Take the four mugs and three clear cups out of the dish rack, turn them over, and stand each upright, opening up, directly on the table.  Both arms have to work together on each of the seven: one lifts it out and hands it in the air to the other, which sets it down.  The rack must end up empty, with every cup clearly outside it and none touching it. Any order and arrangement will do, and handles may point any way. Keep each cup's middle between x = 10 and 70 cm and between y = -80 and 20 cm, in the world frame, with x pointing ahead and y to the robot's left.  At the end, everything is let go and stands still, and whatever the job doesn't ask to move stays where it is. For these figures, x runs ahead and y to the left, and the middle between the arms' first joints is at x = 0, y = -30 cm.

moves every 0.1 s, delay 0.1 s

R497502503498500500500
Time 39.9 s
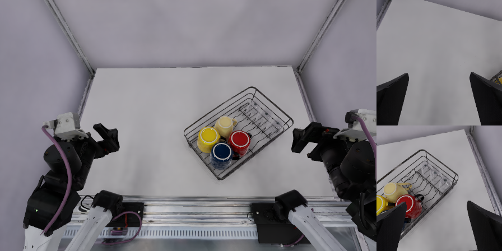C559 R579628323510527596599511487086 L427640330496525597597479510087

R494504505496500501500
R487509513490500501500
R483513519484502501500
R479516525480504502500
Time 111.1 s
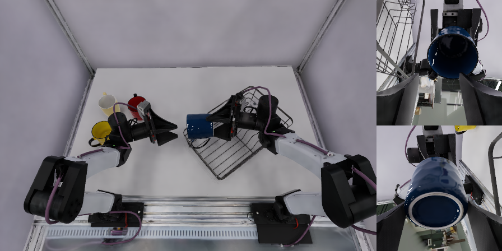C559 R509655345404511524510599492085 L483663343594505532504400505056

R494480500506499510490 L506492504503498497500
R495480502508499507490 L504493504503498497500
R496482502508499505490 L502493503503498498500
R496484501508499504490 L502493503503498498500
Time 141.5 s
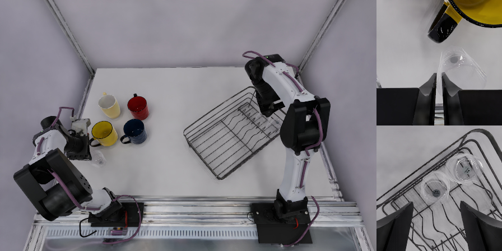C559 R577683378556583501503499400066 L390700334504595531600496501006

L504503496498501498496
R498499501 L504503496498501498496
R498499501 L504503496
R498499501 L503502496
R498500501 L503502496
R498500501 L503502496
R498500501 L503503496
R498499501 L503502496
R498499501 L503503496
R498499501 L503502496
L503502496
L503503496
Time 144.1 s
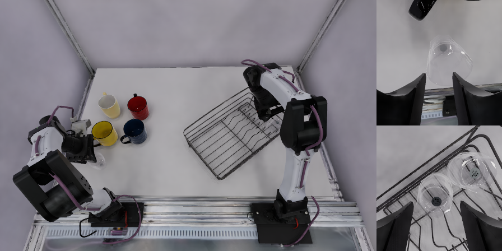C559 R577692379556583502503500400066 L395695329512597523599488502037

R501506499 L486472517508501508500
R501506499 L485474518508501508500
R501504500 L485474518509501508500
R501503500 L484474518509501508500
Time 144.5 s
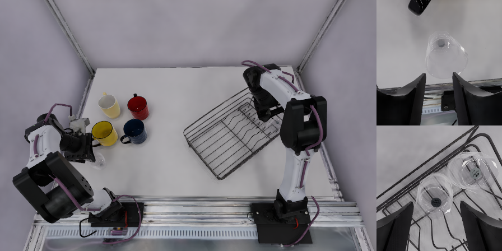C559 R577693379556583501503500400066 L395692329512597522599487502037

L484476518509501508500
L484478518509501509500
L484481518509501509500
L484482518509501509500
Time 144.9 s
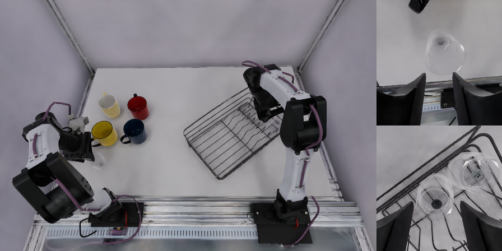C559 R577694379556583501503499400066 L395690329513597522599487502037

L484482519509501509500
L484482519509501509500
L485484517509501508500
L488490513506500506500
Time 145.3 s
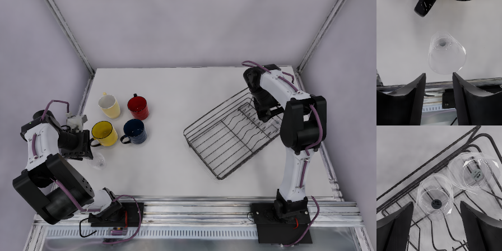C559 R577694379556583501503499400066 L393688331510596525599489502037

L492496508504500504500
L495500505
L497501502
L498501500
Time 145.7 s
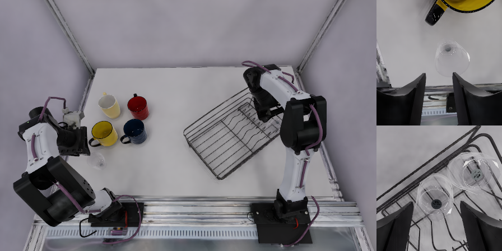C559 R577694379556583501503499400066 L391686333506595530600493501037

hold
L500501499
L500502499
L500502499
hold
L500501499
L501501499
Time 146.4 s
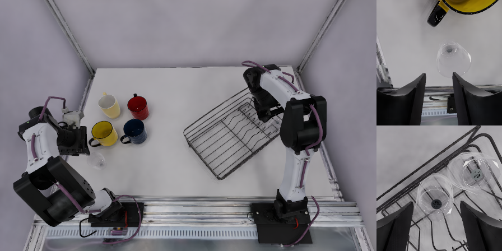C559 R577694379556583501503499400066 L391686333505595530600494501037

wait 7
R500500500501500500460 L505499500500500498500
R500500500501500500460 L510497501501499496500
R500499500501500500460 L522491502503498491500
R500500499500500500460 L533484504505496486500
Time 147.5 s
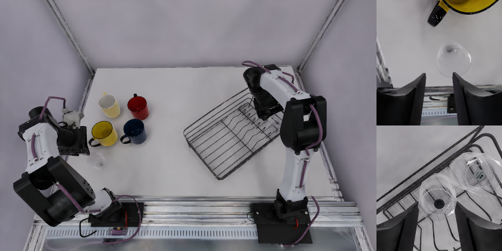C559 R577694379556583501503500400050 L391686333506595530600494502037

R500497498500500500460 L546478506507495480505
R499495498500500500460 L553472507509495477505
R499494498 L546474507509495480500
R499484498 L547474506509495478500
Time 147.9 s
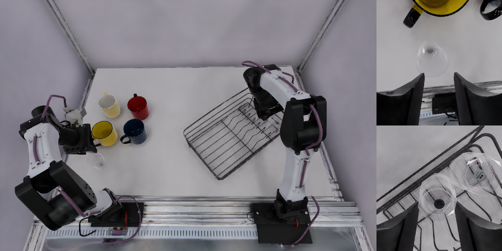C559 R577694379556583502503500400050 L400682334517592535598480504041

R498475498 L549473507508495476500
R498473498 L543477506507496479500
R498461498501499501490 L545477506506497477505
R498453497503498503490 L547476505506498476505
